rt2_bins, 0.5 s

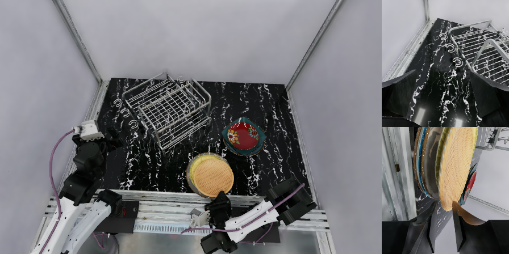R 62 -149 84, 81 25 -53, 51 14 85, 21. L 228 322 290, 95 26 -16, 27 -96 8, 87. Camera -144 -25 994, 51 2 -86, 5 -100 1

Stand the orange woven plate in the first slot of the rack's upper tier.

0 128 128 128 128 128 127 194 128 128 128 128 128 128 0
